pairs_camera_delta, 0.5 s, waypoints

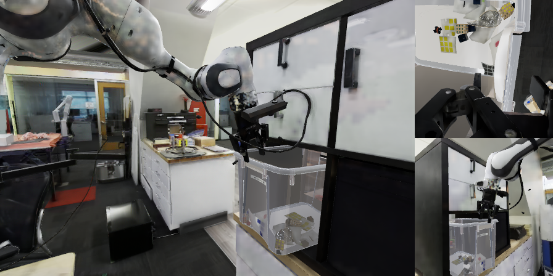R 158 62 669, 24 94 26, -88 32 -34, 60. Camera 504, 1 -99 -15

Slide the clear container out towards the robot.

position x=+7 y=+18 z=+2 rotation rx=-0.3 ry=+0.2 rz=+0.6 grip=-1
